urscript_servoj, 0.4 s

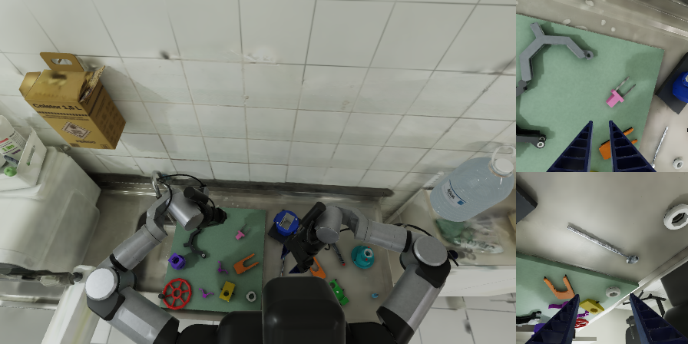R joints -84 -65 69 -115 -114 67 39, 255 -46 107, -24 37 -90, -90 -44 6, 57. L joints -73 80 -50 -106 98 78 35, 406 202 149, 20 -25 -95, 11 -95 28, 20. Camera 58 50 1170, 48 0 -88, -2 -100 -1
servoj([-1.4620, -1.1374, 1.2092, -2.0116, -1.9962, 1.1699, 0.6828]) # right
rq_move(115) # right
servoj([-1.2661, 1.3912, -0.8709, -1.8544, 1.7165, 1.3593, 0.6125]) # left
rq_move(206) # left

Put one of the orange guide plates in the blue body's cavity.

servoj([-1.4833, -1.0630, 1.2253, -1.9821, -1.9649, 1.1529, 0.7268]) # right
rq_move(114) # right
